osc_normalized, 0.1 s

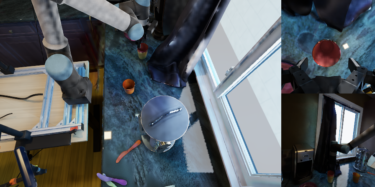R 424 281 151, 0 0 -100, -50 -87 0, 85. Camera 365 -475 892, 3 45 -89, 100 -7 -1

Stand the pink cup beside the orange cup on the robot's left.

[0.006, 0.003, -0.042, 0.000, 0.000, 0.000, -1.00]
